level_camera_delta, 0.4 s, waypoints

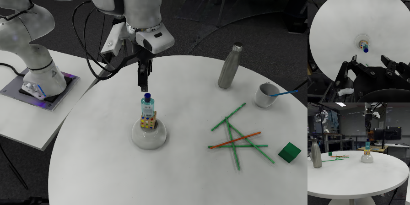R -23 480 496, 0 100 0, 13 0 99, 88. Camera 800, 0 76 65, 100 0 0

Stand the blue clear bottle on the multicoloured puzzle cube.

R502498500500500500500
